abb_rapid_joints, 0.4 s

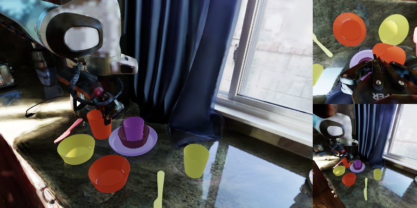R joints -4 -9 5 -135 9 127 -6, 481 31 155, 1 10 -99, -3 99 10, 3. Camera 193 -407 481, 68 57 -47, 64 -76 1
MoveAbsJ [-4.0,-9.3,5.0,-135.2,8.7,127.0,-6.1], vmax, fine, tool0;
g_MoveTo 3.0;

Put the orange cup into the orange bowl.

MoveAbsJ [-6.4,-12.8,-0.8,-137.3,7.9,122.2,-26.6], vmax, fine, tool0;
g_MoveTo 0.0;
